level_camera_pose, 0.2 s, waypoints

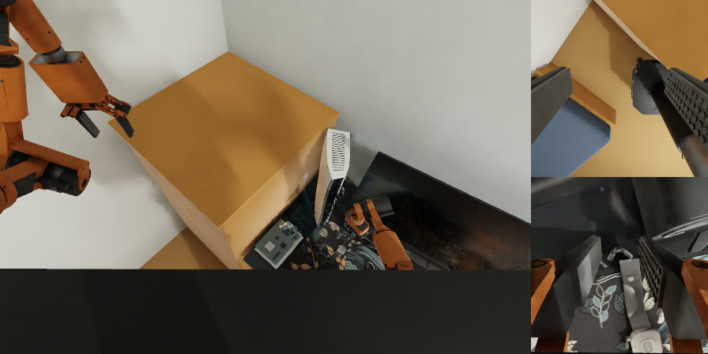R 363 1004 388, 28 94 20, 58 0 -82, 32. L -360 439 405, 1 100 -1, 100 -1 -1, 73. Base. Camera 1039, -1 84 54, 100 1 0
R591751347528594520558500418032 L410610351501600499600499499073 B500500500

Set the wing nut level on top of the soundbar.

R591751347528594520558500418033
